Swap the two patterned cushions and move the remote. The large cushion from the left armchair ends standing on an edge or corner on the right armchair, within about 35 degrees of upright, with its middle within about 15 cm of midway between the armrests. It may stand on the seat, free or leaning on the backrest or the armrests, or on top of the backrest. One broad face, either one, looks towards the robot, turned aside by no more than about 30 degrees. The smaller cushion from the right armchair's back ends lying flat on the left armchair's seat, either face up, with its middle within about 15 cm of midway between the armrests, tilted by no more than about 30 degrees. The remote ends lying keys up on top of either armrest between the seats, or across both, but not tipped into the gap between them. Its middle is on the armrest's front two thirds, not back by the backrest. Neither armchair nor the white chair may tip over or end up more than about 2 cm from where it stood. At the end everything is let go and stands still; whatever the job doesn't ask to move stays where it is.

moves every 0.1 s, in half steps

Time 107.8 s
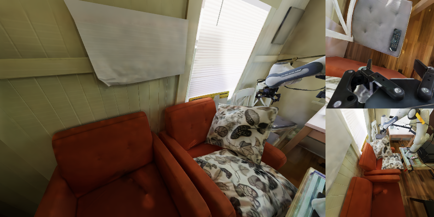C531 R732600453525596509566489426087e697500336

R486420488498506526500
R487454495497502519500
R487484500498498512500
R486502502496496512500
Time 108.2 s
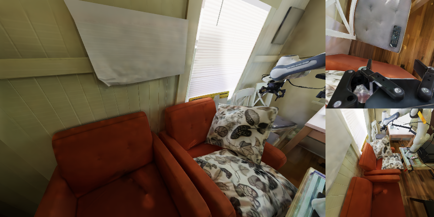C531 R732592452521597509565493424087e697497333

R486504502496496512500
R487504502496496512500
R493502505498498508500
R498500508
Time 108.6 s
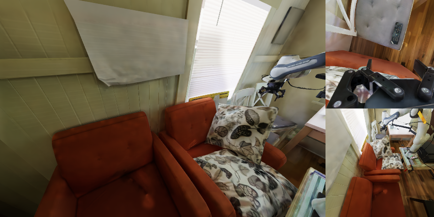C531 R730592451518598507566494425087e697497333

R500502509
R500504509
R501504507
R500504504
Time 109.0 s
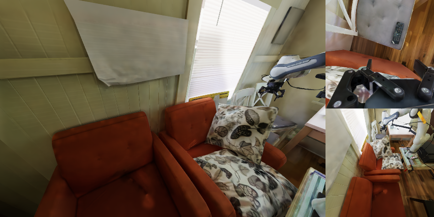C531 R730592452516598507566495425087e698498334

hold
hold
hold
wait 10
R498490495497514505500
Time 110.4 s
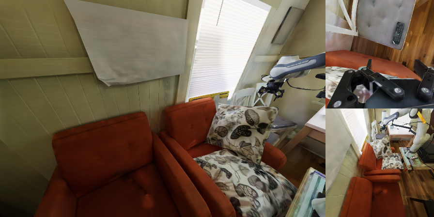C531 R730593453516598507566495425087e698498334

R495480493494530511500
R492478494491544513500
R491482500491552513500
R490492506491556513500
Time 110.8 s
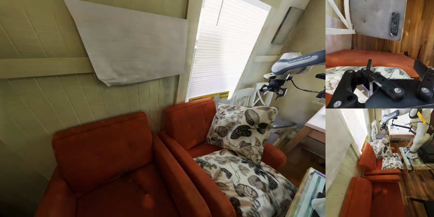C531 R729588449511599499550494414087e698499335

R492502511491556513500
R493510514491556513500
R494510515491556513500
R496510516491558513500
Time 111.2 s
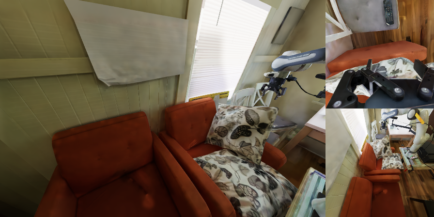C531 R727587448503600492526491404087e698502338

R496506516491558513500
R496506516491558513500
R494504515491558513500
R494504515491558513500
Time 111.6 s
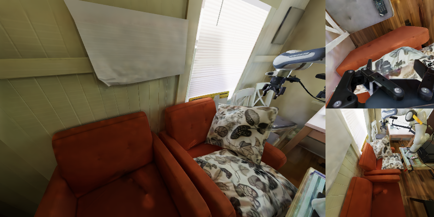C531 R725586448493599487500487401087e700507342

R494504515489558512500
R495504513489558512500
R495506513489558512500
R495506513489558512500
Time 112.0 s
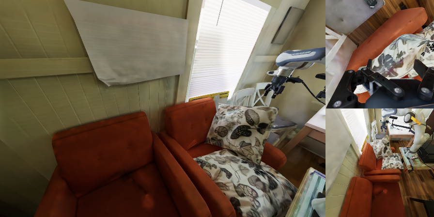C531 R723585447482597484474480406087e702512344

R496506512489558512500
R496506512489558512500
R499508511489558512500
R502522510489558512500
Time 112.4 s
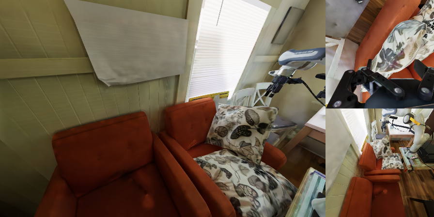C531 R721585448472595485451473417087e703514345

R505534507491554513500
R507536508492544511500
R508540506494536508500
R507538508496530507500
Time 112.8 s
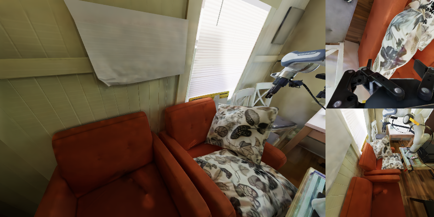C531 R721587448464592486438466429087e705516345

R506536510497528505500
R504534509498526504500
R507534508496526503500
R505534507496526503500
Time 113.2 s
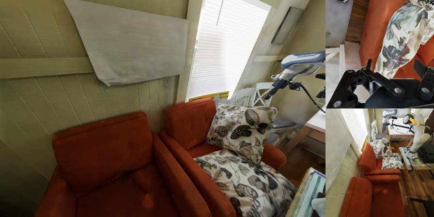C531 R721591448461591488433463436087e706516344

R508528506498522504500
R508524506499516502500
R509518505500512500500
R508514506500510500500
